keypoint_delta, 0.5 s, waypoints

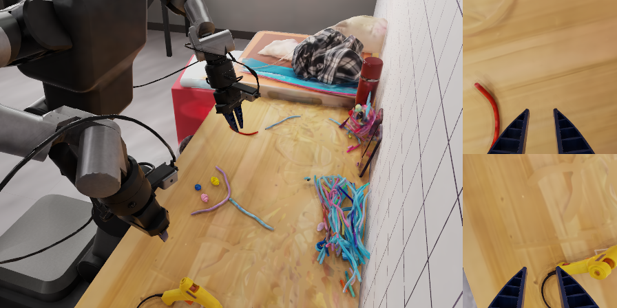R -162 669 592, 19 94 27, 81 0 -58, 29. L 16 757 1144, 28 94 -20, -51 -3 -86, 24. Camera 831, 0 61 80, 100 1 0

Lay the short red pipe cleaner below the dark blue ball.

R500500500504500497496500502 L493510569503502506503499516
